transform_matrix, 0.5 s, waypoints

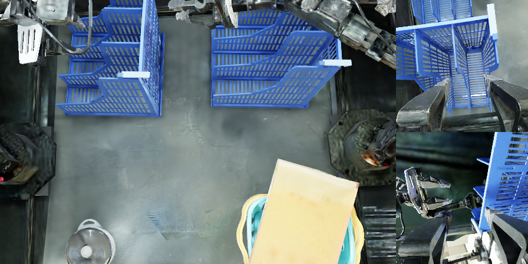R 227 14 368, 8 97 -23, 5 -23 -97, 43. L 180 204 366, 6 -55 -83, -99 8 -12, 43. Camera -156 -14 1044, 21 0 -98, -4 -100 0
right matrix: 0.996 0.050 0.075 0.227 -0.062 -0.233 0.970 0.014 0.066 -0.971 -0.229 0.368; gripper: 0.043
left matrix: -0.130 -0.990 0.061 0.180 -0.832 0.075 -0.550 0.204 0.540 -0.122 -0.833 0.366; gripper: 0.043

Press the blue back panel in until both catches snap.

right matrix: 0.995 0.058 0.075 0.225 -0.060 -0.228 0.972 0.014 0.074 -0.972 -0.224 0.373
left matrix: -0.130 -0.990 0.063 0.178 -0.830 0.074 -0.554 0.207 0.543 -0.124 -0.830 0.369; gripper: 0.044
